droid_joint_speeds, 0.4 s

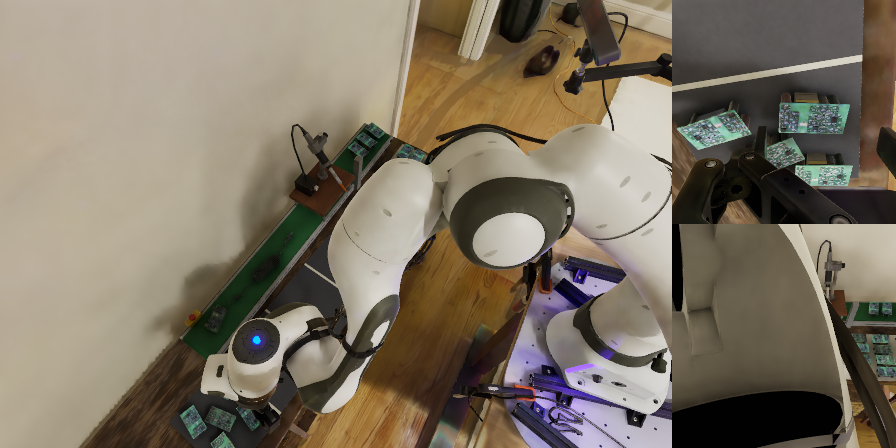R joints 11 60 27 -98 -43 161 -12, 512 446 73, 6 24 -97, -96 26 0, 81. Camera 311 430 993, 27 -43 -86, -85 -53 0

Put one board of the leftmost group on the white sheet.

[-0.03, 0.02, 0.04, 0.01, -0.09, -0.02, 0.07, 0.08]
